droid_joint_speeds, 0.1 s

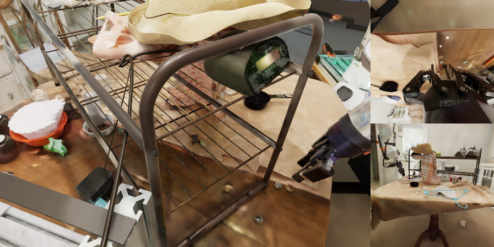R joints 53 37 5 -101 -38 135 116, 416 530 65, 35 -14 -93, 51 86 6, 45. Camera 661 892 496, 4 -76 -64, -100 -6 0

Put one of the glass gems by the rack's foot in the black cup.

[-0.09, 0.06, 0.05, 0.10, 0.11, -0.01, -0.12, 0.46]
